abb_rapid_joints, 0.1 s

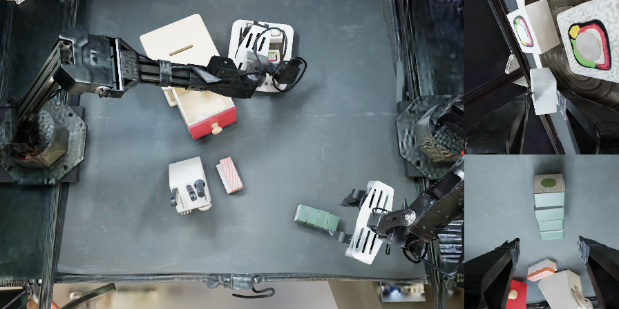R joints 49 -4 34 -25 55 -93, -194 -199 99, 14 33 -93, -92 39 0, 54. L joints 9 40 -7 66 62 -9, 257 -27 63, 83 -8 -55, -50 29 -81, 22. Camera -282 14 964, 26 1 -97, -1 -100 -1
T_ROB_R: MoveAbsJ [48.7,-4.2,34.5,-25.0,54.8,-93.0], vmax, fine, tool0;
T_ROB_R: g_MoveTo 54.2;
T_ROB_L: MoveAbsJ [8.8,40.1,-7.0,66.5,61.9,-9.1], vmax, fine, tool0;
T_ROB_L: g_MoveTo 21.9;

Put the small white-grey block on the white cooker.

T_ROB_R: MoveAbsJ [49.0,-3.3,33.9,-24.9,54.7,-93.7], vmax, fine, tool0;
T_ROB_R: g_MoveTo 55.3;
T_ROB_L: MoveAbsJ [8.6,40.0,-7.2,66.6,62.1,-9.1], vmax, fine, tool0;
T_ROB_L: g_MoveTo 17.3;
